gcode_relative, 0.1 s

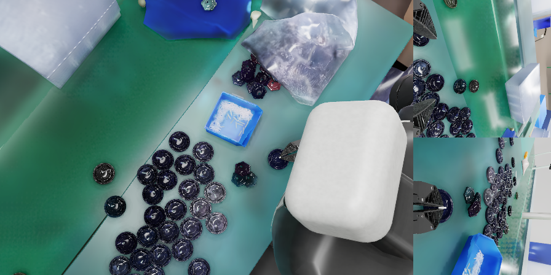R 109 -109 19, 53 75 -39, 82 -58 0, 2. L 259 439 202, 74 -33 -59, -38 -92 3, 92. Camera 219 119 1098, 9 -13 -99, -81 -59 0

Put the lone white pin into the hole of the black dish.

T1 G91 G1 X0.0 Y0.0 Z0.0 A0.0 B0.0 C0.0 S16.5
